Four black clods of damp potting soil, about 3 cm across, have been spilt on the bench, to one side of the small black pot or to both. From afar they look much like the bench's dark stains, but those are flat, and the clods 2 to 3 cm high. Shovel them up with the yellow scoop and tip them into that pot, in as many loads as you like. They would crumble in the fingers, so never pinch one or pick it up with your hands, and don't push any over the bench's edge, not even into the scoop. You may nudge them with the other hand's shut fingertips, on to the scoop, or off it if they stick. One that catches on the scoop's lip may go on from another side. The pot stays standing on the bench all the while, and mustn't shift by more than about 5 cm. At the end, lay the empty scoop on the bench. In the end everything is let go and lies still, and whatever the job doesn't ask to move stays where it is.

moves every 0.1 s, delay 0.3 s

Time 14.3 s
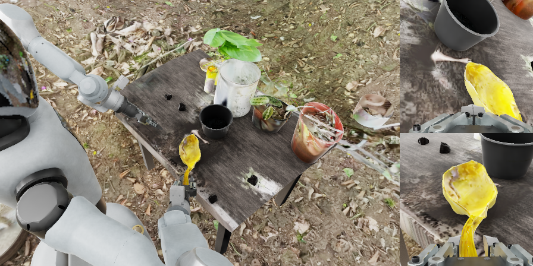C554 R490754384511554583599496490028e501644265 L464733421572569495544449426000e339651472

R522491487498496497490 L509504487
R523491488498497497490e485499481 L509504486
R522490482497493498490e482501478 L513506483499500500500e534499503
R535486479497493497490 L515507476498500500500e541499503
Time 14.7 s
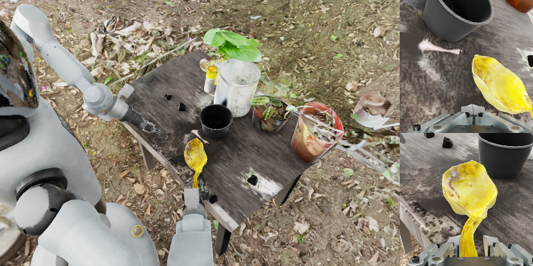C554 R499750376505558581600492500028e494639254 L468737414571570494545448427000e351653475

R524490488498496497490 L509504488
R523491487498496497490 L507505487499500501500
R522491481497493498490 L511507483498500501500
R534488478497494496490 L515506477
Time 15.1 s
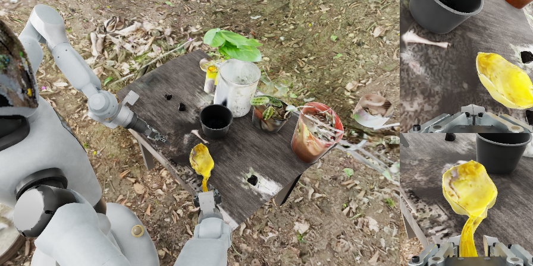C554 R507746370498562579599490510028e488638247 L473739407571570493545447428000e364654476

R523492487498497497490 L510503488e525497498
R522492487498496498490 L509503487499499500500e526497497
R522491481497492498490 L512505484499499500500
R534489477497492496490 L513507477498500500500
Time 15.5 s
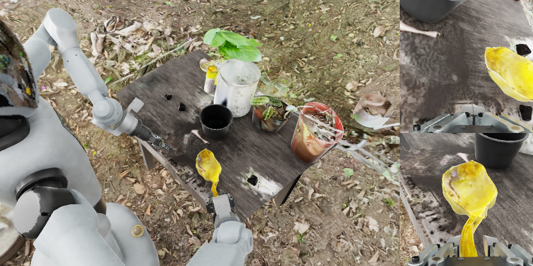C554 R516743363494565576597488519028e486637245 L477742400571570492546446429000e375656475

R523492487498496497490 L510503487
R522494486497496497490e502499502 L510504487
R522493481497493497490e504497505 L513505482499499500500
R531492476497493496490 L515506476498500500500
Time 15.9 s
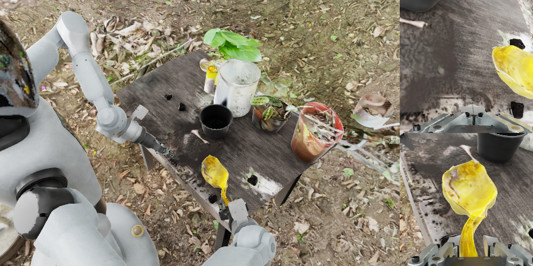C554 R524740355488568572595486529028e487636246 L481744393571570491546445431000e386658473

R520496484497496498490 L510503487e519501493
R520497484497495498490 L511504488499499500500e520501492
R521496479497492498490 L513506482499499500500
R531495475496492497490 L515508476498500501500
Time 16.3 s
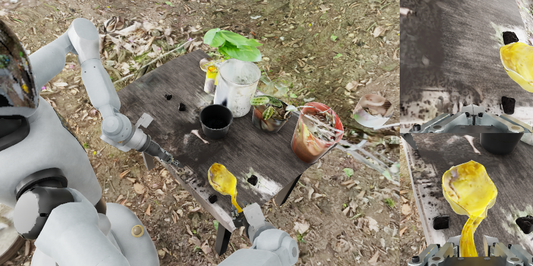C554 R532738348484571568591484538028e488634248 L486746386571570490546443432000e395662470

R520497484497496498490 L510504487
R518502483497496498490e506502507 L511505488
R515506479497494498490 L512508485499499500500
R520506479497495497490 L512508482
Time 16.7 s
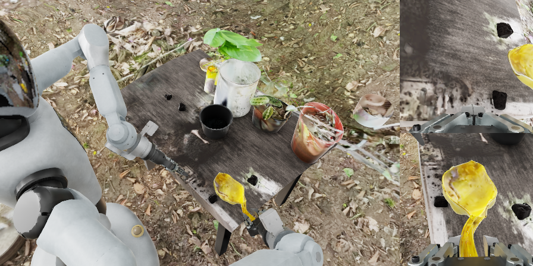C554 R540736340479575563586484548028e492632254 L490749378570570489547442433000e404665466

R512503488498497498490 L508504492
R506506491499498499490 L505503495499500500500
R501510492 L505504496
R501511491499498500490e501510499 L504505495e509498495
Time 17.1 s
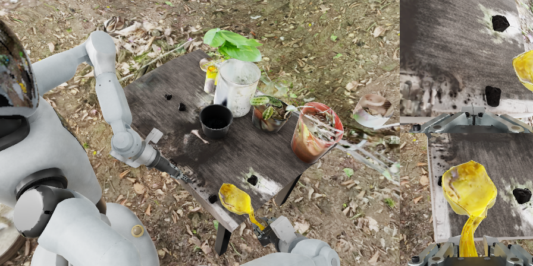C554 R546738333477578558582484555028e495633257 L494752373570570488548442434000e409668462

R502509494e501510498 L504503495e509496495
R502506496 L503503498
R501506495499499500490 L502503498
R501505495 L501503498499499500500
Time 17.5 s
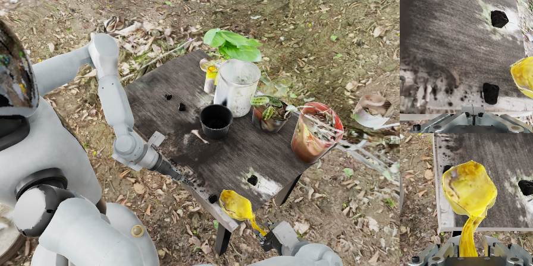C554 R547741330476579557580484557028e496634258 L495754371570570488548441435000e412669460

R501505495e499507498 L502503497
R501506495500499499490e499508496 L502503497
R501504497 L502501498
hold
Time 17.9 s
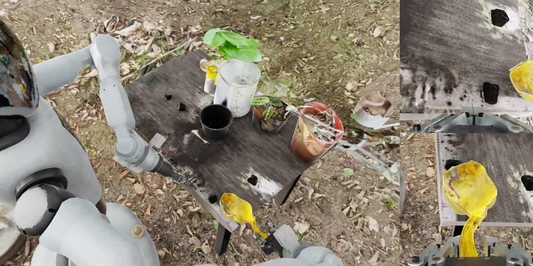C554 R548744328475579556580484558028e497636259 L496755370570570488548441435000e413669459

hold
hold
hold
hold
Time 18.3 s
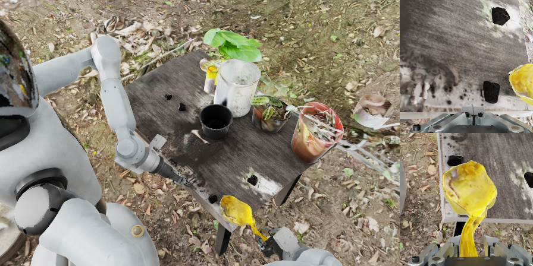C554 R548745327475579555579484559028e496638257 L496756369570570488548441435000e414671458

R496501503498499497490 L510505498
R492503506496499493490 L520512495
R490501510497499493490 L522514496
R490500510498499495490 L519513498
R493500506499499497490 L515511499
R495500504500499498490 L512510499
R498501502 L515506495e513497490
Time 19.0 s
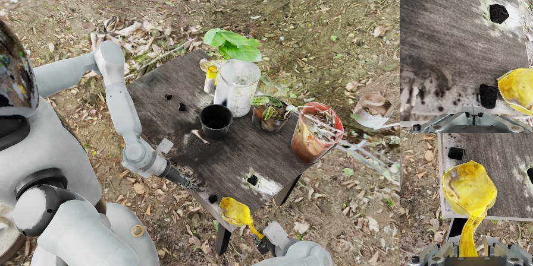C554 R546747328482584551577480560028e493637254 L503760367570570488548441436000e417673455

L519502490e517496486
L523498489
Re498504497 L522499490
Re498504497 L522498489
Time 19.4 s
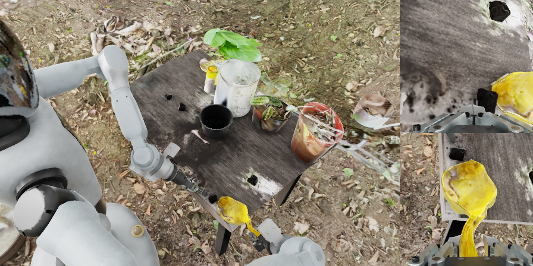C554 R545747329484585551576478561028e492637252 L509763365570570488548440436000e421675451

L520498488
L520497487
L519497486
L518497485
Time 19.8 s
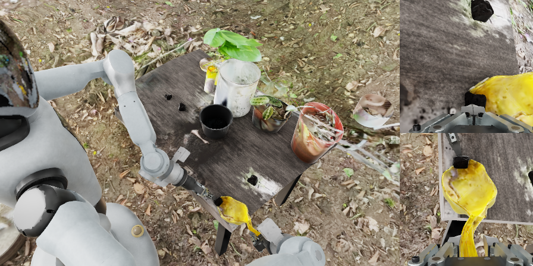C554 R545747330484585551576478561028e492637251 L518762360570570488548440436000e427675445

L518498485
R501500499501502504490 L504489500501502500500
R503500498503504508490 L491480516502503499500
R506501496502503507490 L489482519
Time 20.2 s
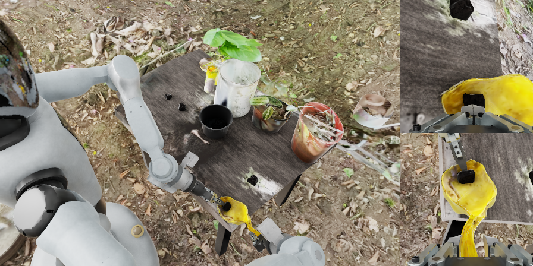C554 R545747330484585550576478561028e492637252 L525760354570570488548440436000e431675439

R504501495501508504490 L493488514504506499500
R500499498501512504490 L498490518506510498500
R494497500502516502490 L508494526508512497500e491482516
R493497502501518500490 L511501524509513498500
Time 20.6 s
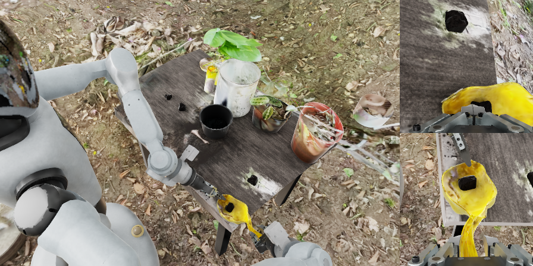C554 R545747329479582554581484556028e493638253 L524754358571570487545442432000e430670443

R489496504501519500490 L515503525510513497500
R488495506501518499490 L517503527510513496500
R488494506501518499490 L516504527510513497500
R489494506501518499490 L516503528510513497500
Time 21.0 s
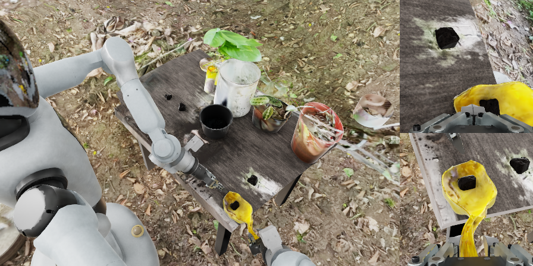C554 R544747328491581558593486535028e485642243 L527752365570569481529448420000e428663448

R490493507501518499490 L517503528510513497500
R489494506501518499490 L517504529510513497500
R490494507501518499490 L517503528510513496500e498496502
R490495507500518499490 L516503527511513496500e498499502
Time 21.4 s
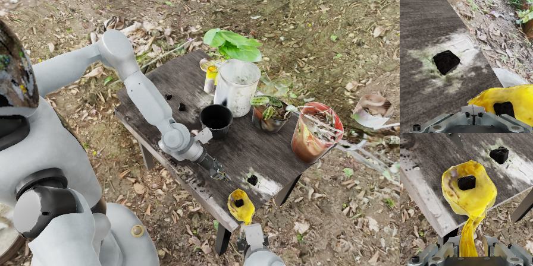C554 R540746328508582557599485507028e471650232 L533753374569568475509458409000e427657450

R492495509500517499490 L514504525509512497500
R493496510501514499490e493500497 L513503522508510498500
R495498508501511500490e499495499 L511502519507507498500
R496501503499505500490 L507501511504504499500e499505501
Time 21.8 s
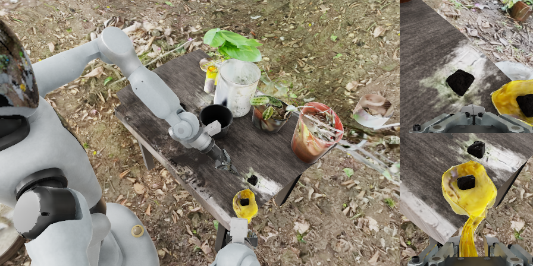C554 R537746329524582552597484480028e460658226 L539755383568568471488471405000e427655450

R498500503499504500490 L504502509503504500500e497507502
R499500503500506500490 L505501509502504499500
R498499505500506500490 L506500511503503499500
R499499504500505499490e504493501 L504501510503503499500
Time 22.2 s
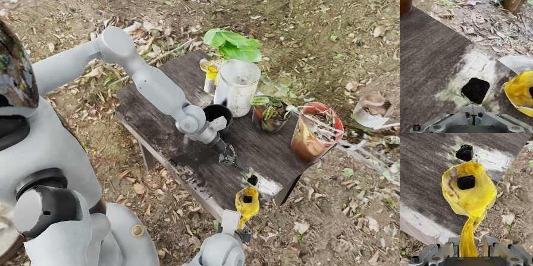C554 R536745331532582549593484467028e459657226 L543755388566569469477479405000e428654449

R499499504500504499490e506491502 L504501507503504499500
R498501503499504500490 L504502508504504499500
R499501503500505500490 L504501508504503500500e498506501
R499500502 L502501506e497507502
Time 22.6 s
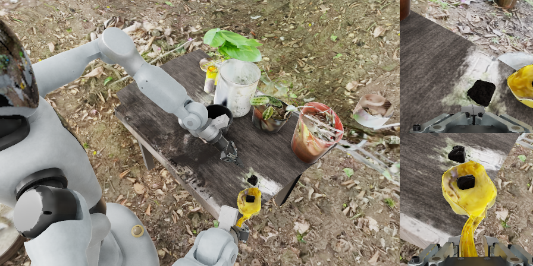C554 R535745333536581546590484459028e460657226 L545755391565568467472482406000e428655449

L502500504
R502499500 L500500503
R502499500
R502499499
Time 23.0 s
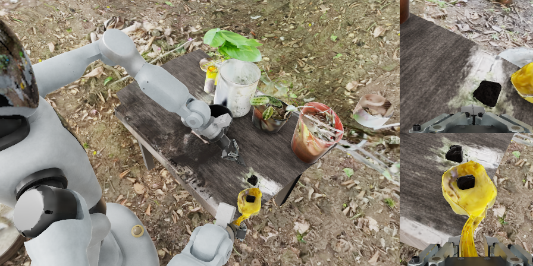C554 R534745334538582544588484455028e461655226 L546756393564569468468486406000e428656449

hold
hold
hold
hold
hold
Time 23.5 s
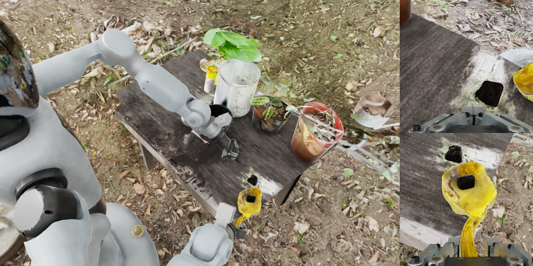C554 R535745334538581544588484454028e462655227 L546756393564569468469486406000e428657449

R500501507497500500490 L508506497
R500503513494500500490 L516512495
R499503515494499499490 L518514493
R498504511494499499490 L517512497
R498505507496500500490 L514511498
R498503505497499500490 L511511498e505515489
R498503501 L505507490e503512493
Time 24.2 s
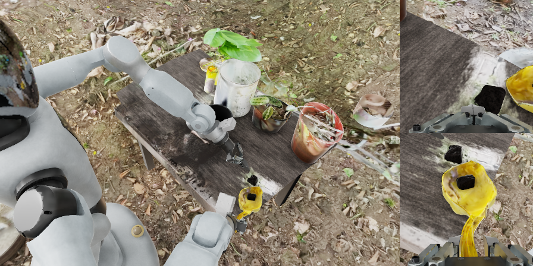C554 R536746337539584538587480455028e469651231 L551760391564569468468485406000e431660444

R498502500 L501501480
R498502499 L499497472
R498502499 L497498470
R498502499 L496498472
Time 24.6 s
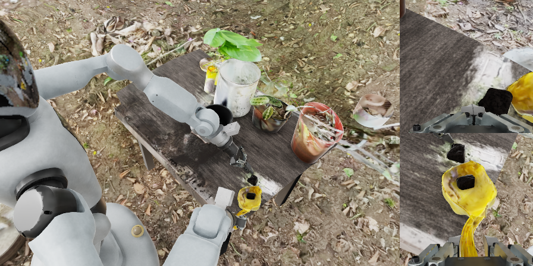C554 R535746339539585536587478456028e474648234 L554763389565570469469486406000e433665441

R499502499 L495498472
R499502500 L494497472
L494496472
L493496473
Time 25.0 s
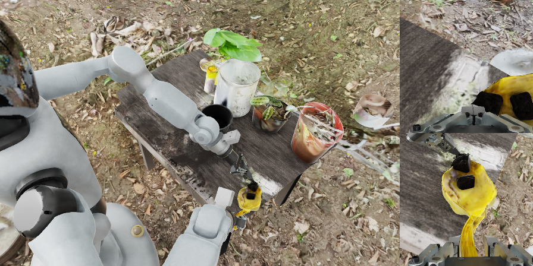C554 R535746339539585535587478456028e474648234 L553762379565570469469487406000e435665438

L492496472
R497500500504500501490 L494488493
R494500500508500501490 L496480514
R495500498508500500490 L499479527
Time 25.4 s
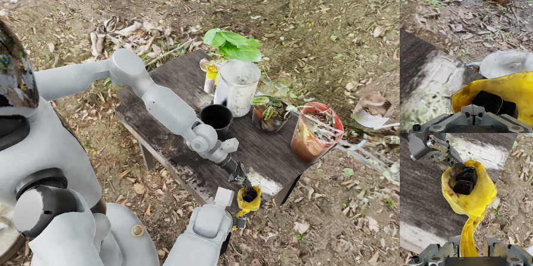C554 R535747339539585535587478457028e474648234 L551761370565570469469487406000e435667438

R489499504506499500490 L490486525501498501500
R483498511505499501490 L481490522501498502500
R482498512504499501490 L482491521
R481498514502498500490 L479495519501498501500
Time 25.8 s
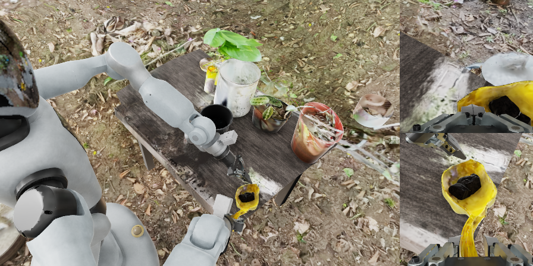C554 R533747339538582543588482455028e468651230 L549755375565570469469487406000e432664443

R478498516e510492505 L473499519501497502500
R474498520500497500490e514490508 L470500520501497502500
R483499513 L481500512
R484498513 L480500511501499502500
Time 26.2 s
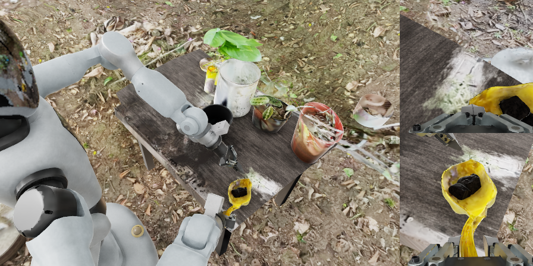C554 R526747344537580546588485456028e467652230 L541752384564572473473488404000e425660451

R482497516500499499490 L475499518501498502500
R473497521500497500490 L471500525502497502500
R483498514 L480501513e488489509
R484498514500498500490 L482500512500498501500e489488508
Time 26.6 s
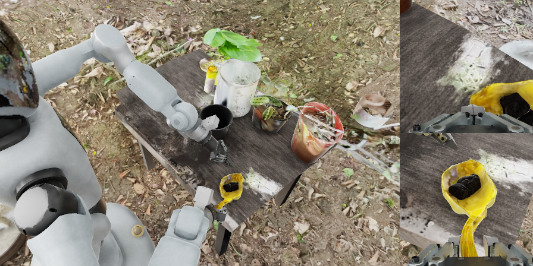C554 R519746349536581547589485457028e472649232 L532751391564573476476489403000e419658457

R482498517500498499490 L477500520501497502500
R476498522500497500490 L472502527502497503500
R484499514 L482501514
R487498515500498500490 L484501515501498501500
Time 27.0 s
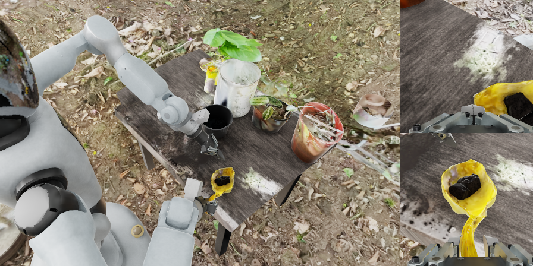C554 R511746355535581547590484459028e478646237 L524751399563575480480490402000e412654462

R485498520500498499490 L480501522502497501500
R480497525500496499490 L476501530502496502500
R487498516 L484500517
R489498516e518491524 L484500518501498502500
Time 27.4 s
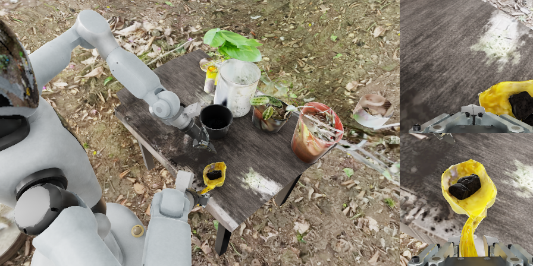C554 R505746362534581548591484461028e486644244 L516751407562577483484492402000e405651467

R486498521501499500490e522491532 L480501523501498502500
R481497526500497499490 L477501531502497502500
R489498516 L484502518
R487498517500497500490 L485501517501498501500
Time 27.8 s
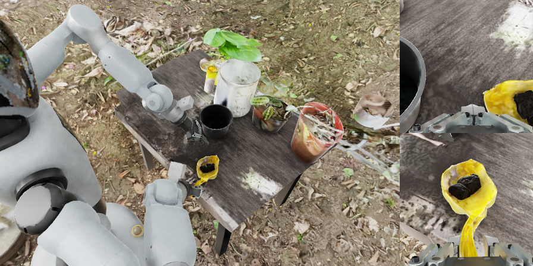C554 R499746369533581548592484464028e494641254 L508751417561578487488493401000e397649470

R486498520 L480501523501497502500
R483497526501497499490 L476501531502496503500
R489498517 L485500517
R490498517 L486500517501499501500
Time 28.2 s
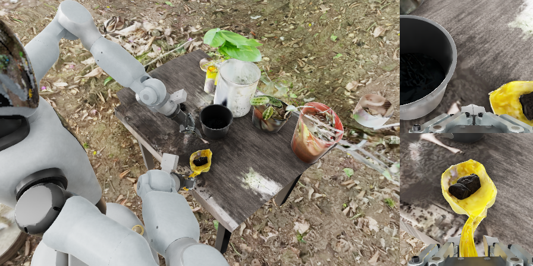C554 R493745376532581549593484466028e501639266 L501751426560580491491495400000e389647473

R489498522500499500490 L482501524501498502500
R485497528 L478502533502496502500
R493498518 L487501519
R493498519500498500490 L488502519501498502500
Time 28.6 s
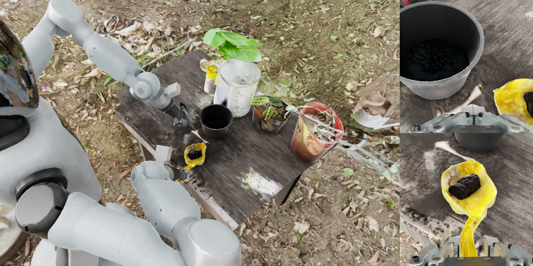C554 R487745384531581549593484468028e506640278 L494750435558581494495497400000e381645475

R493499524500498500490 L486501525501498502500
R491497531501497499490 L483501535502496502500
R496498519 L489502523501497501500
R497498520 L491501523501498501500e494490499
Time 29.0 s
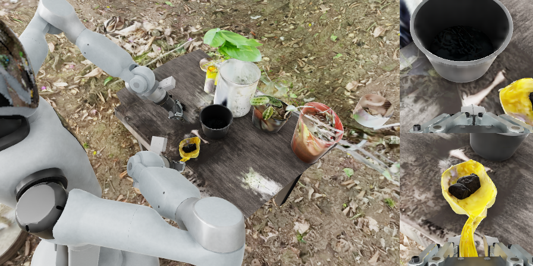C554 R483745392529582550594484471028e509640289 L488751445556583498498499400000e374643476

R496499526500499499490 L488502530501497502500e493488499
R493498533 L486502539502496502500
R497498521500499500490 L490503524501497502500
R497498520500498500490e500505515 L491503524502497501500
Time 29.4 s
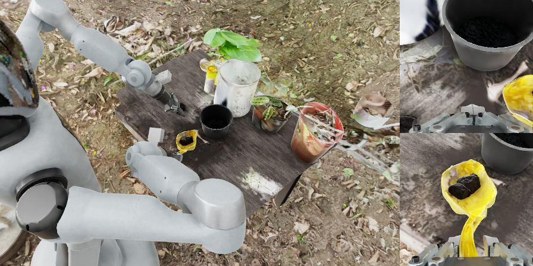C554 R480745401528582550595484473028e511641300 L484751455555584501502500400000e369641476

R497498526e499506521 L489504529502497502500
R495498530501498500490 L487505535502496502500e494493499
R498498521 L492503525e499492499
R498499516 L493505520501498501500
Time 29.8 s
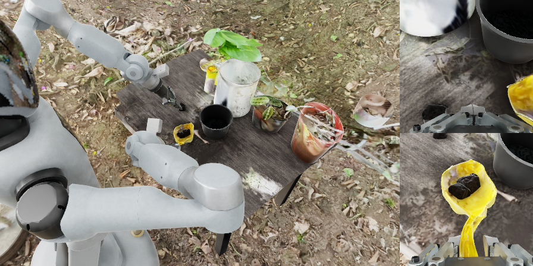C554 R477745410527582550596483475028e511642309 L479752466553585505505503400000e365639476

R497500515 L493506518
R498499515500499499490 L494505518501498501500
R499499513 L494505516
R499498511 L495504512
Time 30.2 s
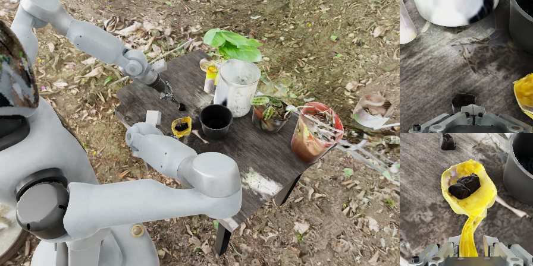C554 R476745418526582551596484477028e510644317 L476753475551585508508504400000e364637476

R500498508 L495505511e504494499
R500498507 L496504509501499501500e506493499
R499499507 L497503508
R499499507500499500490 L498502507
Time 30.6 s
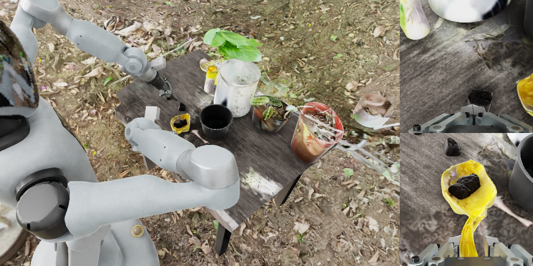C554 R475745422526582551596483478028e510644321 L474754480551586509510505401000e363637476

R500499507 L497503508500499501500
R500498506 L498502506
R500498504 L498502503
R500498502 L499502501
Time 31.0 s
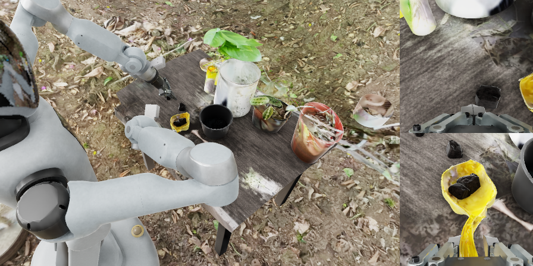C554 R474745424526582551596483478028e509644323 L473755483550586510510506401000e364636475

R501498501 L499502501e504496499
R500498501
R500498502
hold
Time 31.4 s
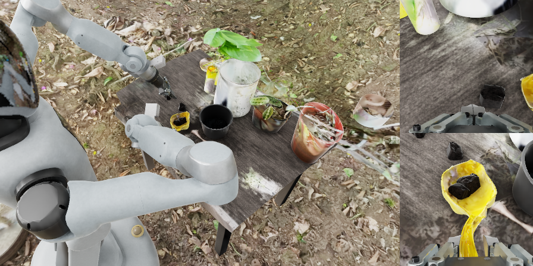C554 R474745425526582551596483479028e509644324 L473756484549586511511506401000e364636475

hold
hold
hold
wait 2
R500502506498500499490 L506505501
